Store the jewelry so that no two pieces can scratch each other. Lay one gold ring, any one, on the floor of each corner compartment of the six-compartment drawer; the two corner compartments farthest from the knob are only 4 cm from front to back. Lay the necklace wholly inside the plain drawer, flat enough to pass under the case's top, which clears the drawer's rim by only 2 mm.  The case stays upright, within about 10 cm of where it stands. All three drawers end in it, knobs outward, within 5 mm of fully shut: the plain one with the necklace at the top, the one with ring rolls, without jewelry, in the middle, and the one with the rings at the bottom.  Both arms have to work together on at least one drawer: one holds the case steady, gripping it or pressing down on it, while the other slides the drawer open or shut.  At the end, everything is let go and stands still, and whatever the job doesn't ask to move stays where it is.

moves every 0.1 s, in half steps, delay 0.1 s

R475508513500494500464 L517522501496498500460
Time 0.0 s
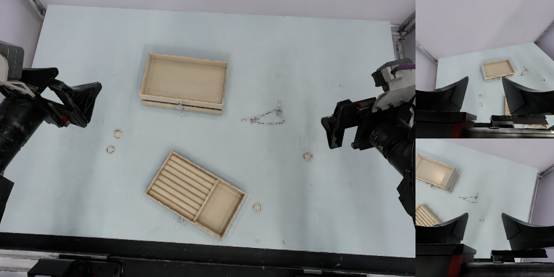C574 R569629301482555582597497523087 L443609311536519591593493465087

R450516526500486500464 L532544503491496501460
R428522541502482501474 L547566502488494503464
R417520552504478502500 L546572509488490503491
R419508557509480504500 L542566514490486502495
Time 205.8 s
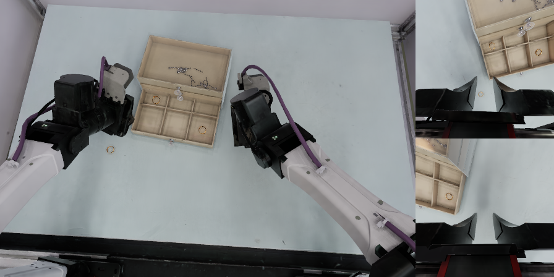C574 R530669304496583555599498510040 L446667313528576558589502455039

R567486470493508501500 L460530420474528511500
R580490465490508502500 L453536415471528512500
R570490469491508501500 L458530426475524509500
R570492469491508501500 L468526432477522508500
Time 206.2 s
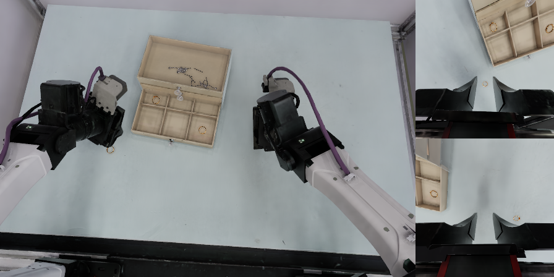C574 R542668301499585553600499504040 L439670306528583548584502446039

R568496468491506501500 L475526437480522507500
R579502462488508502500 L473528436480520507500
R566498467488506502500 L477524442481516505500
R559504469490506502500 L485516454484512502500
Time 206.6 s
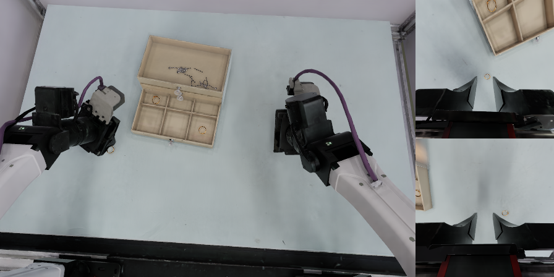C574 R554669298503586551600499497040 L435673301528587541580503440039

R550510469490504502500 L494510463487508499500
R551518467490504502500 L501508468491506496500
R545514476493504501500 L500506470491504496500
R533508484497502503500 L500506470491504496500
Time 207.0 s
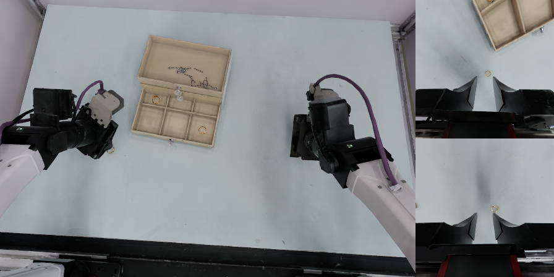C574 R563672294505589546600498493040 L434674300528588539578503438039

R523504488498502504500 L500504474491502496500
R518500493 L499502476493502497500
R515498495 L502500481494502498500
R512498497501500503500 L501500487
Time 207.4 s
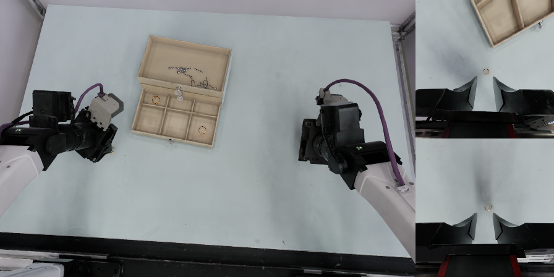C574 R567674293506590544600498491040 L434675297529589536578500437039

R510498498 L502500496
R510498496501500503500
R510500496
R506498496
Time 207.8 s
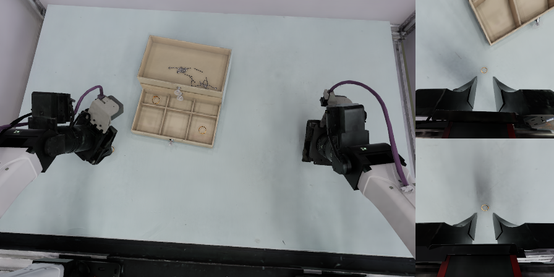C574 R570675292506590544599498490040 L435674296530589535577499437039

R501494498
R496490500
R496490500
R494490499
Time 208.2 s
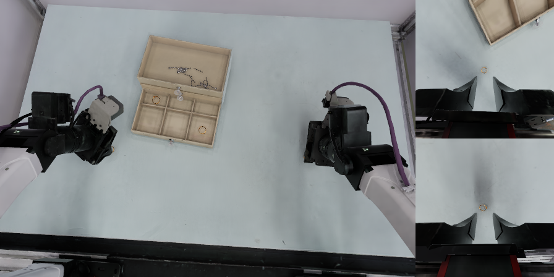C574 R570676292506590544599498490040 L435674296530589535577499437039

R496490500
R496490498
R496494498
hold
hold
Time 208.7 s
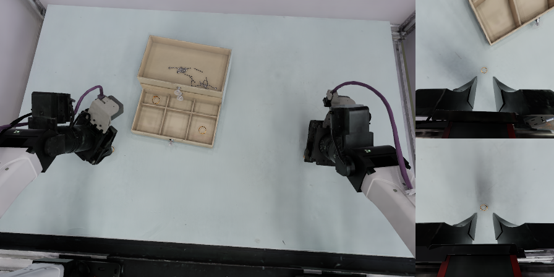C574 R570674292505589545600499490040 L435674296530589535577499437039

R500502496
R502502496
R502502496
R502502496
R501502498
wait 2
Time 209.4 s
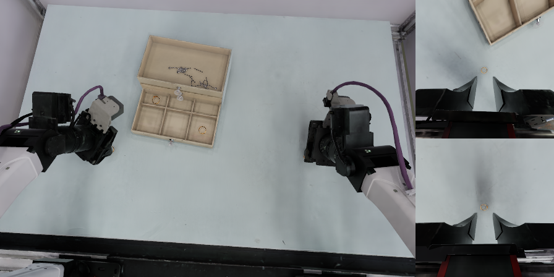C574 R570674292505589545600499490040 L435675296530589535577499437039

hold
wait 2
R497514503 L500512504
R495524502 L499522506
R494532504 L501530507
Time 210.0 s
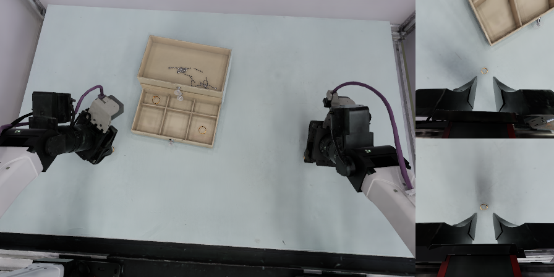C574 R570674292505589545600499490040 L435675297530589536577499437039

R492536503 L501532503
R491536505 L499530497
R491532507 L499530491
R492528509 L500530489
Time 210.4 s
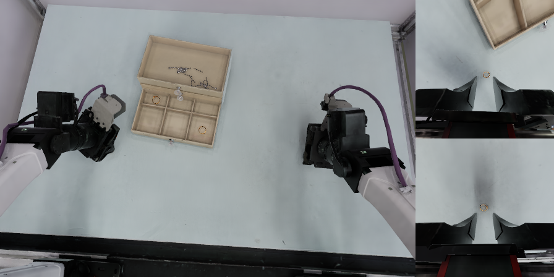C574 R570678291505590543600499490040 L435678299530588537577500437039

R492528509 L500530489
R492528508 L498530488
R491524507 L498524488
R491518507 L499518487
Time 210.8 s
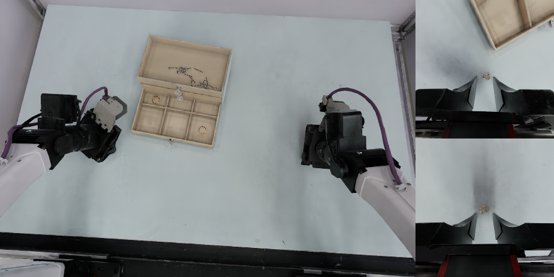C574 R570681291505590544600499490040 L435681299530588537577500437039

R491512507 L499512487
R491512505 L499512487
R491512505 L500512485
R492512503 L500512485
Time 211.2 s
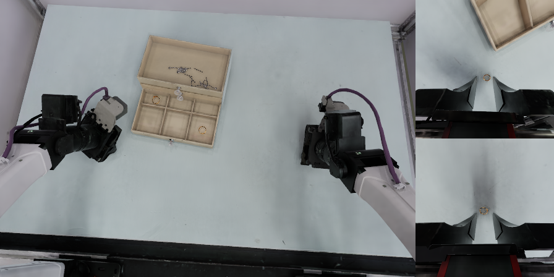C574 R570681292505589544600499490040 L435682299530588537577500437039

R495512502 L500510485
R496508500 L499506491
R497502501 L500502496
R497498503
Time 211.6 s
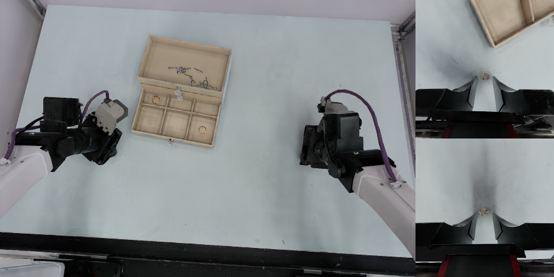C574 R570683292505590544599499490040 L435683298530589536577499437039

hold
hold
hold
hold
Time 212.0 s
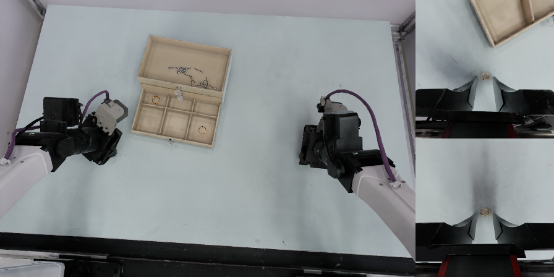C574 R569683292505589544599500490040 L435683297530589535577499437039

hold
R500506500 L501506498
R500512500 L499512497
R500514500 L501514498
R501512498 L501510503
R502508496 L500506504
R502504496 L500504504
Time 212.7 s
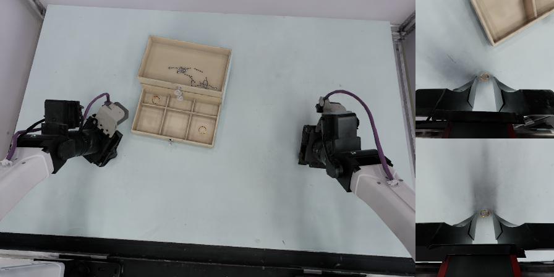C574 R569684293505589545599500490040 L435684297530589535577499437039

R502504496 L501502503
R502504496
R502504496
R502506494
R502504496
R502504496
R502504494
R502504494498502499474 L499500502500500500475
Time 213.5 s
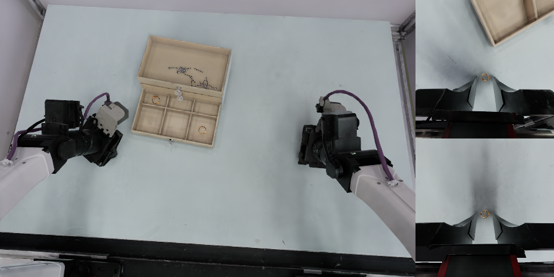C574 R569684293505589545600500490040 L435685297530589536577500437039

R502502494498502499474 L500500500500500500475
R501502494497502501481 L500500500500500500481
R501502494497500501493 L500500500500500500495
R501502494497500501493 L500500500500500500495
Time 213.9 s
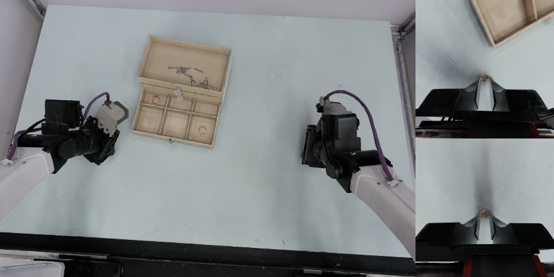C574 R569684293505589546599500490022 L435685297530589536578499437020

R501504494497500501493 L500500500500500500495
R501504494 L500500500500500500505
R501502494
R501498494 L500498500
R501492494 L500494500
R501474494 L500476500
R501456494 L500460500
R493430497500500500490 L505438504
R484404506506500501490 L512416514505500498500
R454380532518500499490 L535396535514500493500
R433370545527502498490 L556390548518500488500
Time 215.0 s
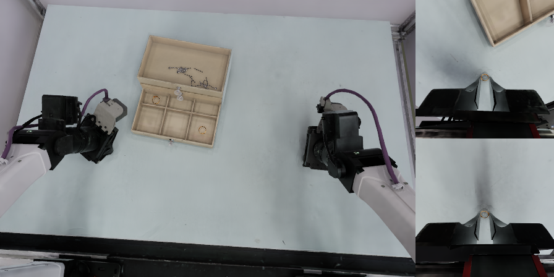C574 R567677292505590544600500490022 L435678299530588536578499438020

R421402549525502498490 L575416554516500487500
R422434545522506499490 L581444556514500487500
R439458541519508497490 L570470549512498488500
R439472546517510496490 L570484556512496488500
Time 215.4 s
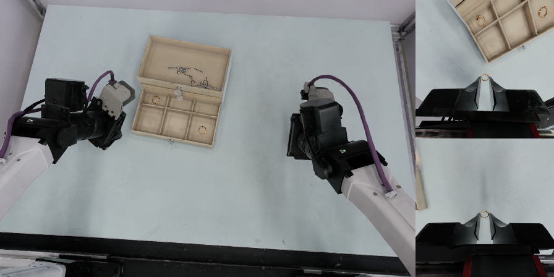C574 R553668297503585553600500494022 L446670305535584541577500436020

R433476554519510497490 L570486565514496488500
R434470559520510498490 L570476571518496488500
R427466565526508500490 L566470574520496489500
R425462568528510501490 L562470570520496489500
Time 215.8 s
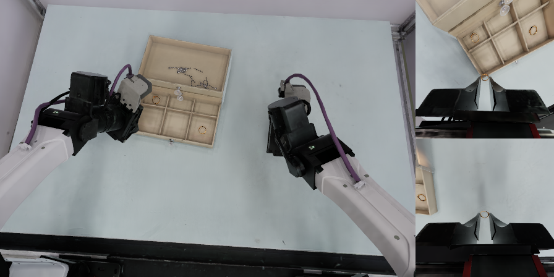C574 R544670300506584554600498493022 L454673310537583542577498436020

R431462566526508500490 L554470562517496490500
R426464566526508500490 L540470549515498491500
R424462567528508501490 L524470536514498493500
R430464564526508500490 L514468528511498494500
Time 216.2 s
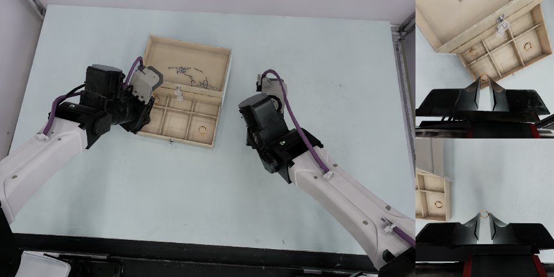C574 R532670305506580560600497493022 L460673316539580545577498437020

R423464563526508500490 L511470524510498496500
R422462565526508500490 L510470522510500498500
R428462563525508502490 L510470522510500498500
R427462560525508502490 L510474517508500497500
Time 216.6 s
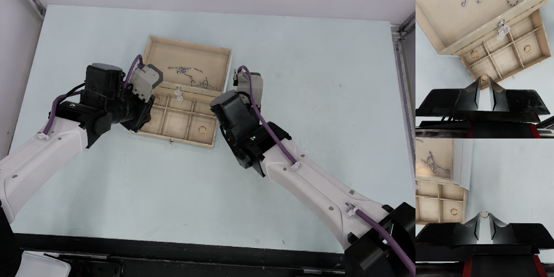C574 R518671312507575566600497493022 L461671318539579547578499437020

R435464555523508501490 L509482510505500498500
R440462555523508501490 L505490504
R449464548522508500490 L502494501
R460464542519508502490 L499494502
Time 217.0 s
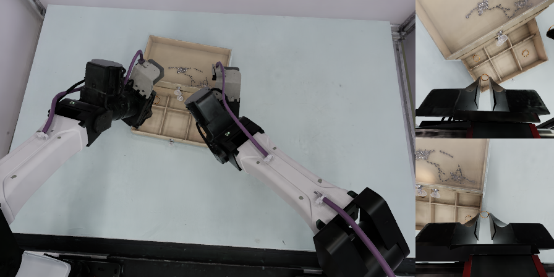C574 R509671317507571570600497493022 L462670319540578549578499437020

R467462538517508501490
R473462534516506503490
R478464532514506502490
R482468527513506501490
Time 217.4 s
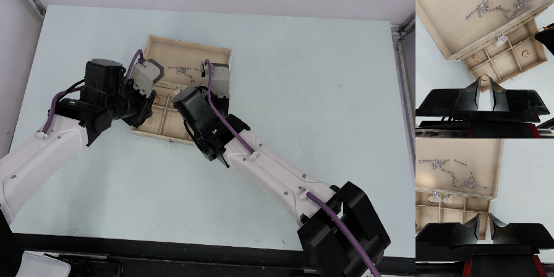C574 R504671320508568573600497492022 L462670319540578549578499437020

R479466528513506501490
R479468528513506501490
R481468524513504501490
R487468521511504500490
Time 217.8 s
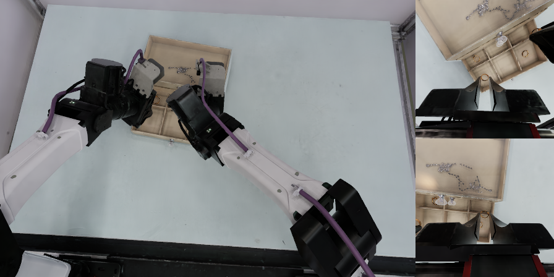C574 R501671321508567574600498492022 L462669319540578549578499437020

R492468518509504499490
R494466519511506500490
R496466520509506499490
R497468516509506499490
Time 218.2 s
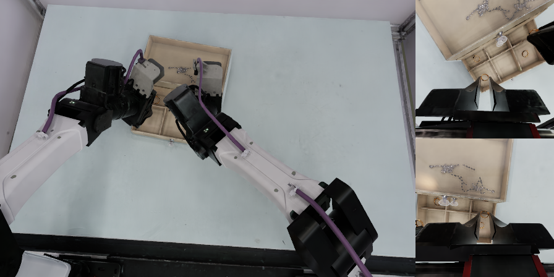C574 R501671322508566575600498491022 L462669319540578549578499437020

R497470516509504499490
R499474513507504499490
R501484507
R503490503
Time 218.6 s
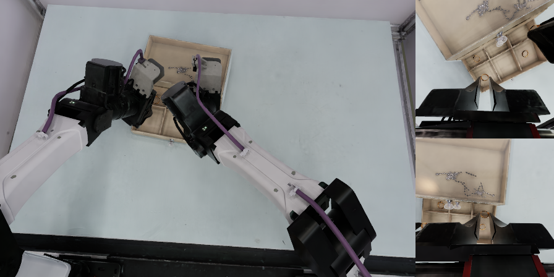C574 R500667324509563577599498490022 L462669319540578549578499437020

hold
R503504497
R501504498
hold
